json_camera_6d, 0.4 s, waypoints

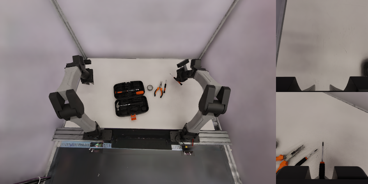R 324 -100 922, -41 -10 91, 82 -48 31, 9. L -359 -62 859, -4 11 99, 99 -11 6, 30. Camera 843, 0 -49 -87
{"right": {"position": [0.324, -0.100, 0.922], "rotation": [-0.407, -0.869, -0.282, 0.818, -0.485, 0.311], "gripper": 0.009}, "left": {"position": [-0.359, -0.062, 0.859], "rotation": [-0.113, -0.988, 0.109, 0.993, -0.107, 0.056], "gripper": 0.030}}

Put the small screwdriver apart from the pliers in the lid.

{"right": {"position": [0.182, -0.109, 0.893], "rotation": [-0.635, -0.615, -0.467, 0.420, -0.782, 0.460], "gripper": 0.000}, "left": {"position": [-0.359, -0.062, 0.859], "rotation": [-0.115, -0.987, 0.108, 0.992, -0.109, 0.056], "gripper": 0.030}}
